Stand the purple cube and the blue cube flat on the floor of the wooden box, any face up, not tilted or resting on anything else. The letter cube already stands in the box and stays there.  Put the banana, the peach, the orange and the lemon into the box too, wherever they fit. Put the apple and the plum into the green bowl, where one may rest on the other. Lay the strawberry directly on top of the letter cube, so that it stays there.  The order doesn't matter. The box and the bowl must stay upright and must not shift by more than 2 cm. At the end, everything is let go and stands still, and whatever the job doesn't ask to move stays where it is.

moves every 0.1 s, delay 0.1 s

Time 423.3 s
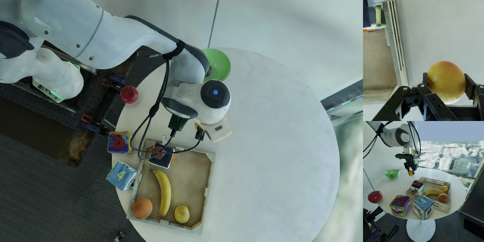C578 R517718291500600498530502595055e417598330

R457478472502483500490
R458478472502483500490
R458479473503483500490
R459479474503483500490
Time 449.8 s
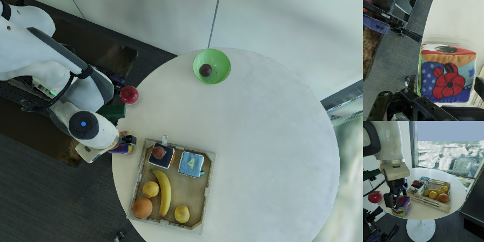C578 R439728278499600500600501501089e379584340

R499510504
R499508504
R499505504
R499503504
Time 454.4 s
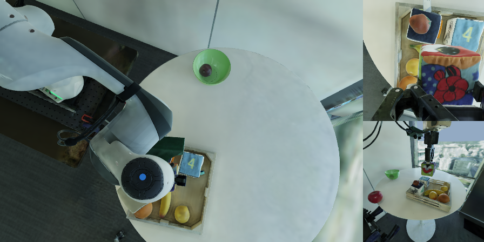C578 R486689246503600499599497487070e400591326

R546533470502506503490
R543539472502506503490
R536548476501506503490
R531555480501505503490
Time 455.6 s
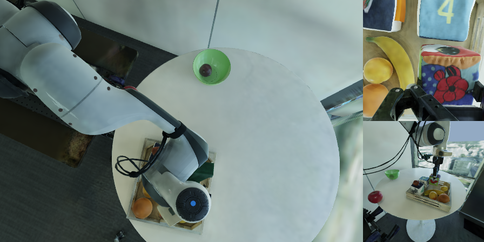C578 R503718234499600500598501482070e422609311

R508528497500503499490
R507527498500503500490
R506524499
R506524499
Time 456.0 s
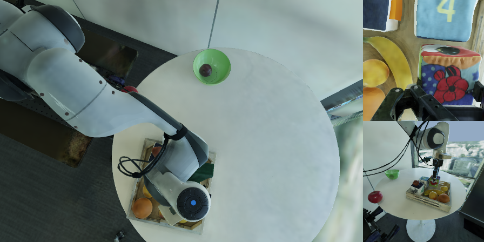C578 R503722234500600499598500481070e423611310

R506524499
R506523499
R506523499
R506522499501503499490
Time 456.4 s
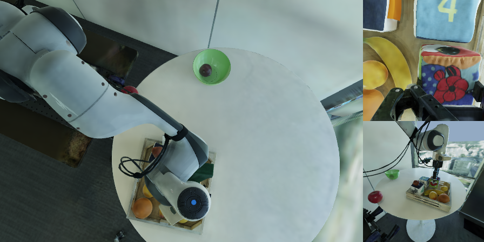C578 R504724234499600499598501481070e424612310

R506520499501503499490
R505519499
R505518499
R505517499
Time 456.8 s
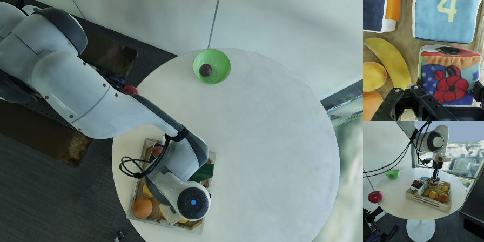C578 R504725234500600500598500481070e424612310

R504515498500502500519
R503511498500502500519
R502505497500501500519
R501500497500500500512
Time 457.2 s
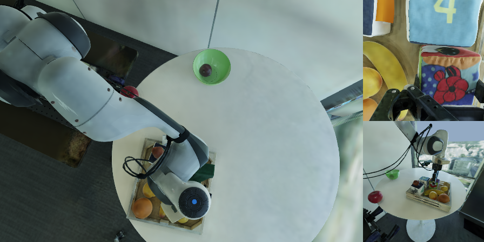C578 R505729234500600500598500479081e425614308

R500497498
R499497500
R498498501
R497499502
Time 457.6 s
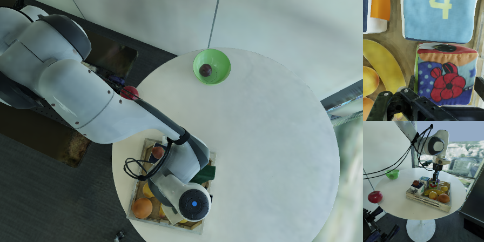C578 R506729233501600500598499479089e425615308

R497500502
R497500502
R497500502
R497500502
R497499502
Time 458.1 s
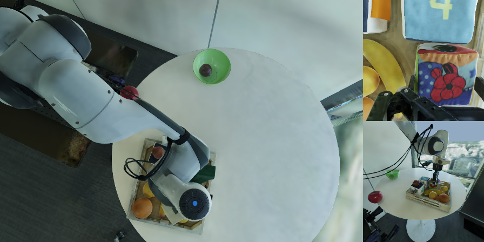C578 R506729233501600500598499479089e425615308

R498499502
R498499501
R499499501
hold
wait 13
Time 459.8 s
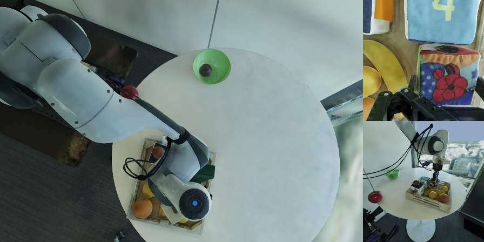C578 R505729233500600500598500479089e425614308

hold
R500486500
R499471500
R495461507
R491456512
R484462523
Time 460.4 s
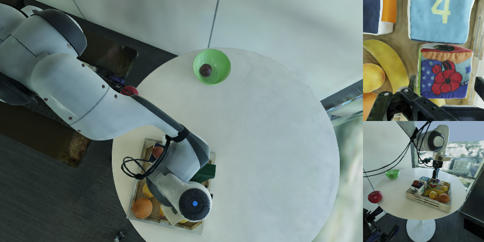C578 R505722234500600500598500480089e423611310

R478470531499499501500
R474478535
R472485539
R471489540499500500500
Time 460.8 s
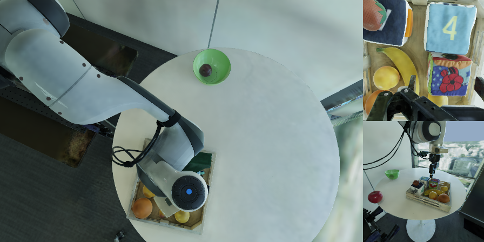C578 R500712243499600501598501482089e417603316

R471492540
R471494539
R471496539498500498500
R473496539
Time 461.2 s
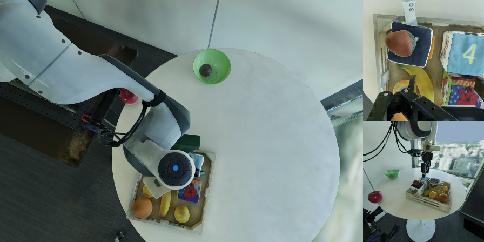C578 R492710255498600502599502484089e409595323

R473497539498500498500
R474498539498500498500
R476498538497500497500
R477498538497500497500
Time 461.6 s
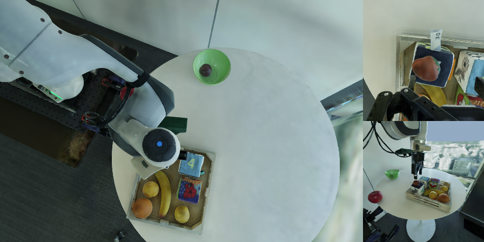C578 R483711268497600502599503486089e400590330

R477497539497500497500
R478497538498500497500
R478496538498500497500
R479496538497500497500
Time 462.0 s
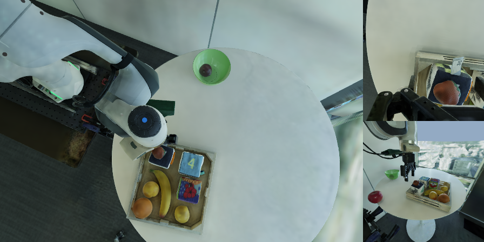C578 R475712280497600502599503489089e391586336

R480496537497500497500
R480495537497500496500
R480495537497501496500
R481495536497501496500
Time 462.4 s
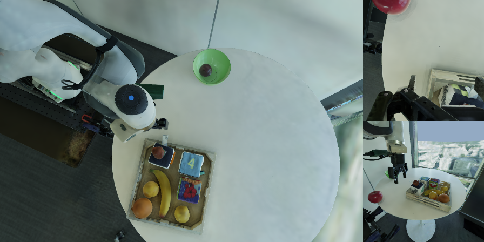C578 R467713293496600502600504491089e382584342

R481495536497500496500
R482496537497500496500
R482496536497500496500
R483497536498501496500
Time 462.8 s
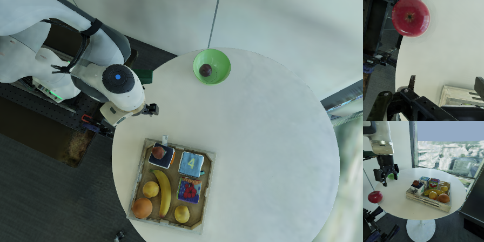C578 R458714305496600502600504493089e372583348

R483498537498501495500
R485499537498501495500
R488502535498502495500
R491503530499502495500
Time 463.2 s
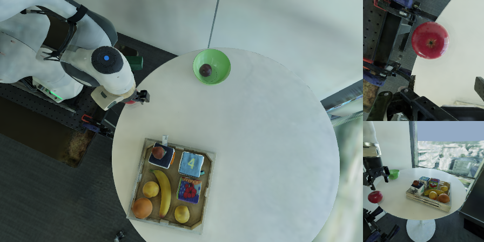C578 R450716317495600501600505495089e362584353

R495503525499502494500
R499502520500502494500
R503500516500503495500
R507498512499503495500
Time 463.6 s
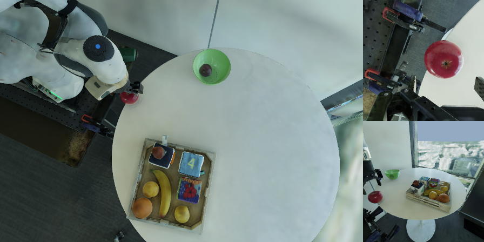C578 R444720325496600500600504496089e355586356

R510498508499503495500
R512499506499503495500
R512500505500503496500
R513501505500503496500
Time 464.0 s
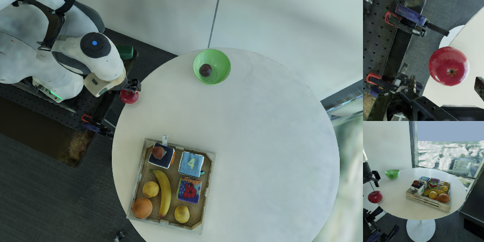C578 R442722327496600500600504496089e353586356

R513502505500503496500
R514502504500503496500
R515500503500503496500
R516498502500503497500
